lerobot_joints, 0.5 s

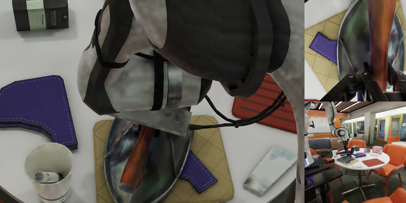R joints 22 29 -8 -133 11 162 23, 504 111 109, 1 -1 -100, 33 94 0, 31. Camera -14 191 871, 60 -9 -79, -5 -100 8
{"j1.pos": 22.3, "j2.pos": 29.3, "j3.pos": -8.1, "j4.pos": -132.5, "j5.pos": 10.7, "j6.pos": 162.2, "j7.pos": 23.2, "grip.pos": 36}

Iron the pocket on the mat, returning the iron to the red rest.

{"j1.pos": 22.2, "j2.pos": 26.2, "j3.pos": -8.5, "j4.pos": -132.0, "j5.pos": 10.0, "j6.pos": 160.0, "j7.pos": 23.1, "grip.pos": 0}
